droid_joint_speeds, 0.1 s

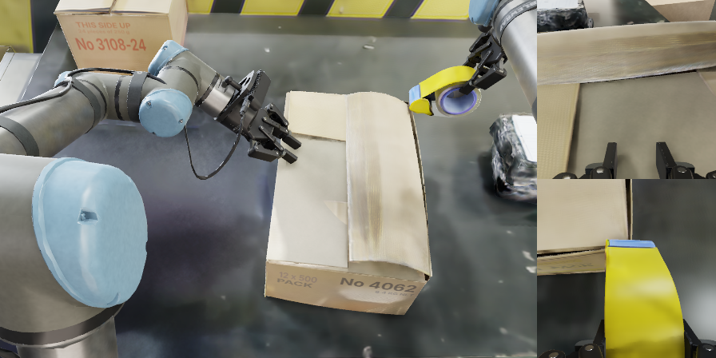R joints -96 -123 -61 -84 107 -86, 724 -462 246, 9 31 -95, 98 -19 4, 56. L joints -96 -118 -89 -73 37 104, 575 -82 180, -21 -79 -57, -97 26 0, 36. Camera 3 0 855, 59 -4 -80, -2 -100 3

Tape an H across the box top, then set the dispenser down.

[-0.01, 0.13, -0.10, 0.08, -0.03, 0.40, 0.82, 0.00, 0.00, 0.00, 0.00, 0.00, 0.00, 0.59]
